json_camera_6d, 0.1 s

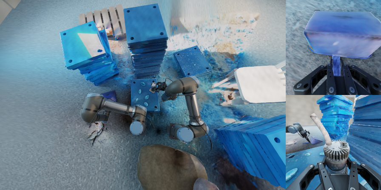R 143 -121 1177, -85 -22 47, 37 -90 24, 67. L -538 153 1367, -3 4 100, 95 -31 4, 28. Camera 1347, -5 -28 -96
{"right": {"position": [0.143, -0.121, 1.177], "rotation": [-0.368, -0.381, -0.848, 0.369, -0.897, 0.243], "gripper": 0.067}, "left": {"position": [-0.538, 0.153, 1.367], "rotation": [-0.311, -0.950, 0.028, 0.950, -0.310, 0.039], "gripper": 0.028}}

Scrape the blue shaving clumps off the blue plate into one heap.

{"right": {"position": [0.143, -0.121, 1.177], "rotation": [-0.369, -0.381, -0.848, 0.366, -0.898, 0.245], "gripper": 0.027}, "left": {"position": [-0.537, 0.151, 1.367], "rotation": [-0.308, -0.951, 0.028, 0.951, -0.306, 0.039], "gripper": 0.000}}
